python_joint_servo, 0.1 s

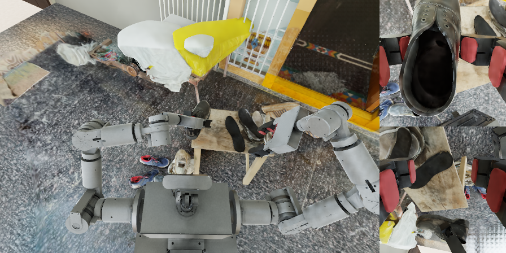R joints 72 57 143 75 143 -95 -31, 331 -346 692, 27 21 -94, -88 45 -15, 106. L joints -52 96 4 -76 -114 68 -70, 486 -54 633, 50 -37 -78, -38 -91 19, 58. Camera -144 1 1586, 53 -1 -85, 1 -100 2
right.servo_j([1.255, 0.988, 2.494, 1.313, 2.492, -1.664, -0.535])
right.gripper.move(0.106)
left.servo_j([-0.905, 1.671, 0.069, -1.319, -1.985, 1.189, -1.222])
left.gripper.move(0.058)

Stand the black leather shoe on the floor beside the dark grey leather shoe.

right.servo_j([1.253, 0.990, 2.495, 1.321, 2.497, -1.662, -0.535])
left.servo_j([-0.885, 1.509, 0.010, -1.363, -2.015, 1.249, -1.059])
left.gripper.move(0.047)
